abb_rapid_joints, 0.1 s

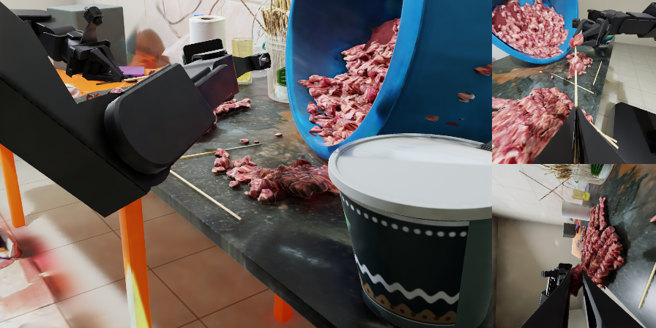R joints -42 8 47 -67 -112 -5 33, 549 97 174, 35 92 -15, 10 -20 -98, 16. L joints 27 -46 -22 65 37 -69 -6, 466 285 136, 39 -85 -35, -91 -42 0, 3. Camera 69 -748 389, 52 76 -38, 82 -57 0
T_ROB_R: MoveAbsJ [-41.6,8.3,47.4,-67.0,-111.9,-5.3,32.8], vmax, fine, tool0;
T_ROB_R: g_MoveTo 16.4;
T_ROB_L: MoveAbsJ [27.2,-46.4,-21.8,64.7,37.2,-68.7,-6.3], vmax, fine, tool0;
T_ROB_L: g_MoveTo 2.5;

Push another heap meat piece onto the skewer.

T_ROB_R: MoveAbsJ [-41.4,7.8,47.7,-67.4,-111.6,-6.3,32.1], vmax, fine, tool0;
T_ROB_R: g_MoveTo 1.5;
T_ROB_L: g_MoveTo 0.0;
